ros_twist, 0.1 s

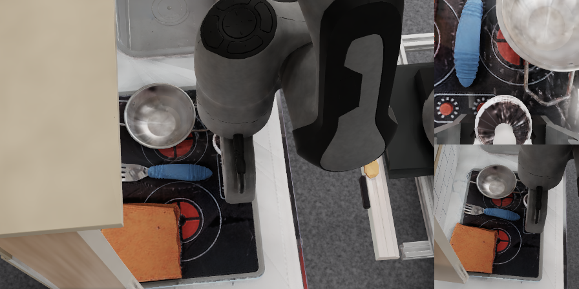R 328 -11 28, 0 0 -100, -4 -100 0, 44. Camera 382 299 806, -4 -37 -93, -99 11 0

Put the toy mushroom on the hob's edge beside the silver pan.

twist: {linear: {x: 0.000, y: 0.000, z: 0.000}, angular: {x: 0.00, y: 0.00, z: 0.00}}
gripper: {position: 0.039}
